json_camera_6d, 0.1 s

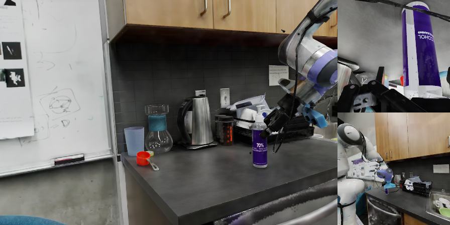R 316 76 783, -64 71 28, -27 13 -95, 88. Camera 291, -6 -99 -11
{"arm": {"position": [0.316, 0.076, 0.783], "rotation": [0.717, 0.689, -0.106, -0.266, 0.131, -0.955], "gripper": 0.088}}

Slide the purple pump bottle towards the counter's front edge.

{"arm": {"position": [0.348, 0.050, 0.765], "rotation": [0.691, 0.714, -0.112, -0.281, 0.122, -0.952], "gripper": 0.088}}
